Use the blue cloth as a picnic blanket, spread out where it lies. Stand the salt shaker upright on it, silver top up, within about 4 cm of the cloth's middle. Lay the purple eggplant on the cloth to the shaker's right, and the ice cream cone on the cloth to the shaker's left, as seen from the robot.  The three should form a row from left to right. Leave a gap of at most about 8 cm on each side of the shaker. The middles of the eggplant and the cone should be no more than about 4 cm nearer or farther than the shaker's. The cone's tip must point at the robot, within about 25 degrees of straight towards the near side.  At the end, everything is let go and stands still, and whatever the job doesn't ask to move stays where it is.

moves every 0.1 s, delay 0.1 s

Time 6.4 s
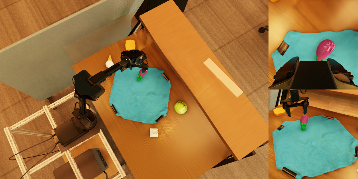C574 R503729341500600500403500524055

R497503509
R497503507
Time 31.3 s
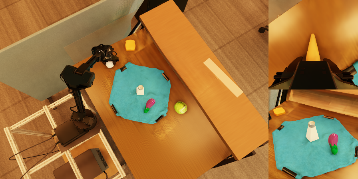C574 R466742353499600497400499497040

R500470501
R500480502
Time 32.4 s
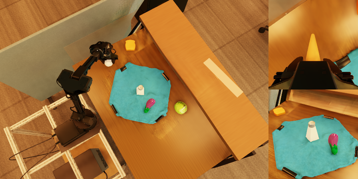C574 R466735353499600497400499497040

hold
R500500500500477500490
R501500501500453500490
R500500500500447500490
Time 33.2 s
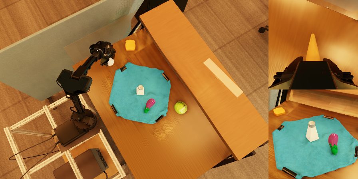C574 R466734353500600498444498417040

R523501487500484500490
R529501484500485500490
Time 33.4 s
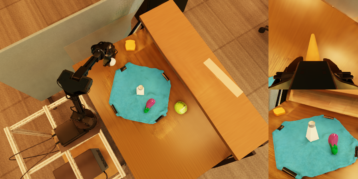C574 R469733352500600499457499410040

R532502481500485500490
R532502481500485500490
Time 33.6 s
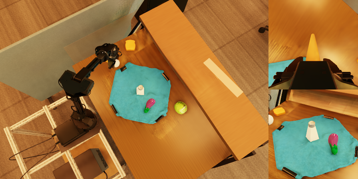C574 R475734349500600499470499405040

R532501481500486500490
R529502483500485500490
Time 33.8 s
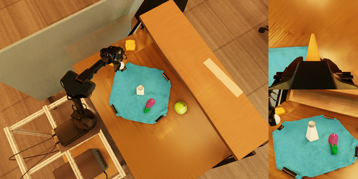C574 R482734345500600499486499401040

R527502484500485500490
R524503485500485500490
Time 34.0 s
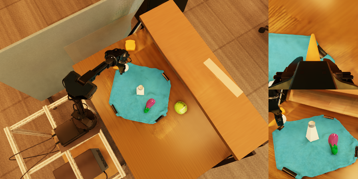C574 R486733342500600499500499400040

R522504486500485500490
R520506488500485500490
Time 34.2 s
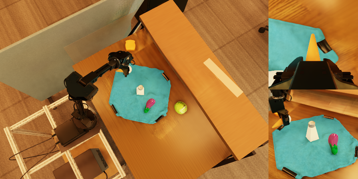C574 R489734340500600499510499400040

R519507490500485500490
R516509492500485500490
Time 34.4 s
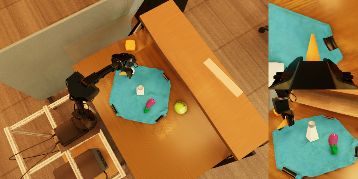C574 R492735338500600499522499403040

R514510493500484499490
R511511495501484500490
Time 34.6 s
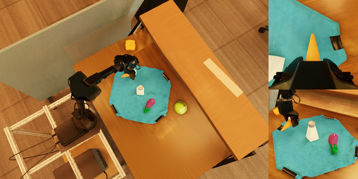C574 R494736336500600499535499406040

R509512496501484500490
R506512497500489500490
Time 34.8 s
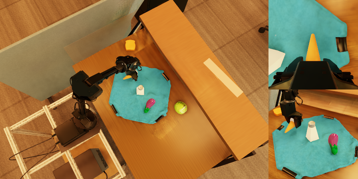C574 R496738335500600499548500412040

R504512499500495500490
R503511500501496499490
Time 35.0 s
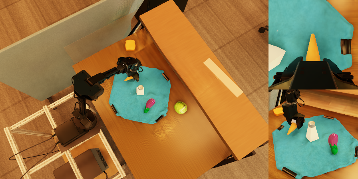C574 R496740336500600500552500414040

R502508500
R501508499
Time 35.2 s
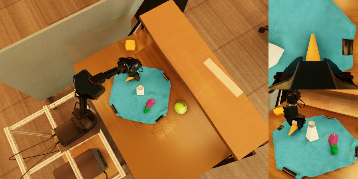C574 R497740336501600500553500415040

R501509499
R501510498
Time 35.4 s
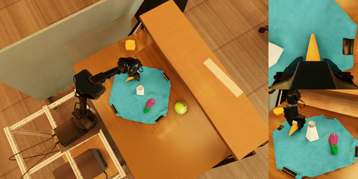C574 R497741336501600501553500415040

R500508499500501500517
R500505498500501501517
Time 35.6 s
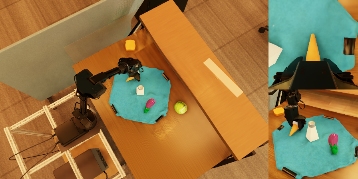C574 R497742336501600501553500415041

R500504498499500501515
R500504498
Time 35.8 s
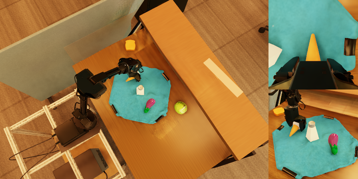C574 R497742336501600501553500415055

R500503499
R499503499
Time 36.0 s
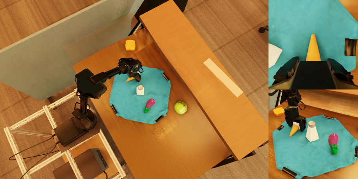C574 R497743336501600500553500415055

R500502499
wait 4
R500489500
R500477500
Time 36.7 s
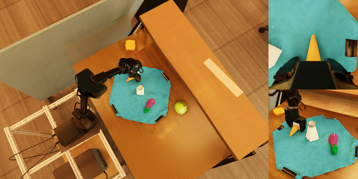C574 R497742335499600499553500415055

R499461499
R501446501
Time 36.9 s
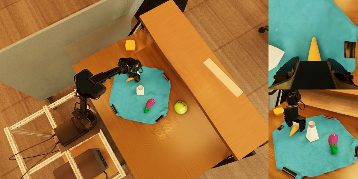C574 R496738335497600497553499415055

R503451503502501498500
R503463502502501498500
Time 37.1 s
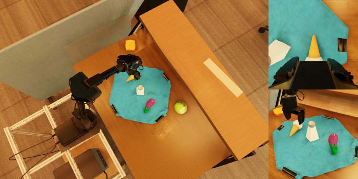C574 R496728335499600499553500415055

R501480500
R501491500
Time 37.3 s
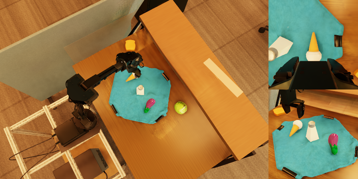C574 R497724336499600499553500415055

R500496499
R500496500
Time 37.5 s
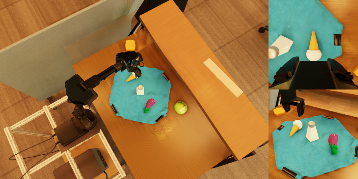C574 R497724335499600499553500415055

R500497500
R500497500
R500497500
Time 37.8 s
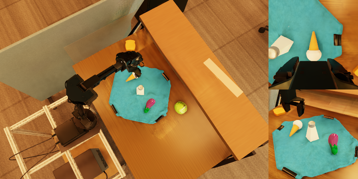C574 R497723335499600499553500415055

R500498499
hold
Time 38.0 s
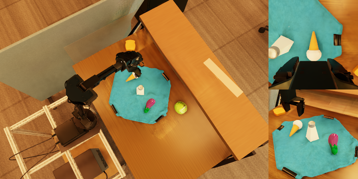C574 R497723335499600499553500415055

hold
hold
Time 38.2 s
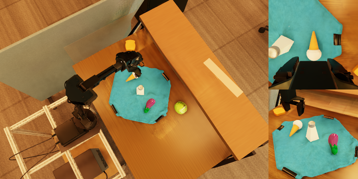C574 R497723335499600499553500415055

hold
hold
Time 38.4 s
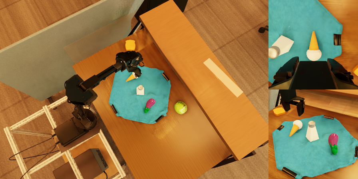C574 R497723335499600499553500415055

hold
hold
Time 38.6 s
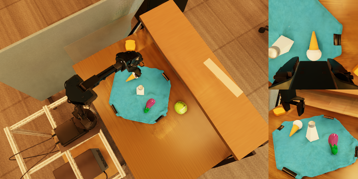C574 R497723335499600499553500415055

hold
hold
